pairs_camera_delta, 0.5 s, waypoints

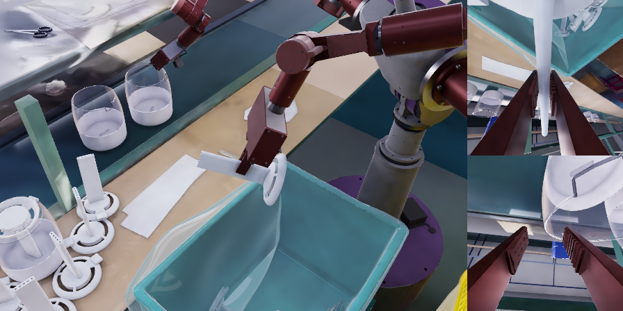R -248 -321 1420, -54 19 82, -57 63 -53, 42. L 20 23 896, -38 72 58, -3 61 -79, 11. Camera 950, 0 -72 -70

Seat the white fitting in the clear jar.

R: position x=-8 y=+3 z=-8 rotation rx=+1.0 ry=-4.0 rz=+2.5 grip=+1 | L: grip=-11
